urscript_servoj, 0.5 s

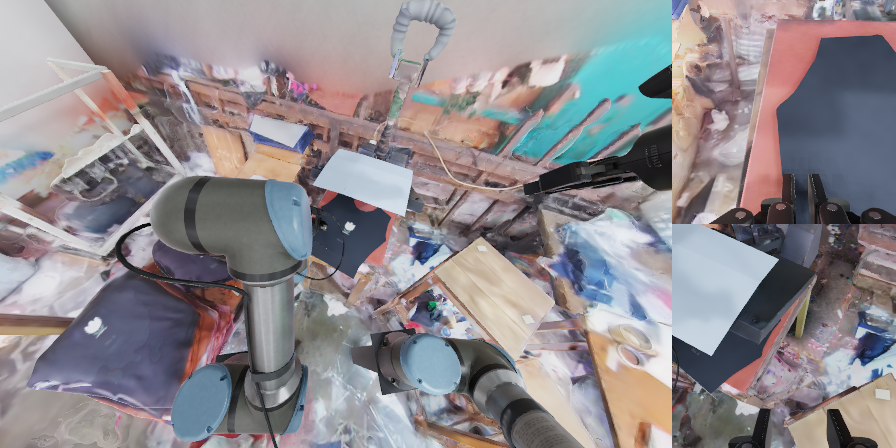R joints -102 -52 -95 -97 95 -10, 249 -412 526, 48 -2 -88, -1 -100 2, 39. L joints -98 -127 -132 36 79 11, 563 -21 23, 70 -32 -64, -42 -91 0, 12. Camera 53 5 747, 55 -12 -83, -12 -99 7
servoj([-1.7721, -0.9027, -1.6526, -1.6863, 1.6597, -0.1746]) # right
rq_move(140) # right
servoj([-1.7184, -2.2136, -2.2958, 0.6286, 1.3733, 0.1896]) # left
rq_move(219) # left

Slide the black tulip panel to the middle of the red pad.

rq_move(139) # right
servoj([-1.6611, -2.1221, -2.3441, 0.4956, 1.2953, 0.3106]) # left
rq_move(173) # left
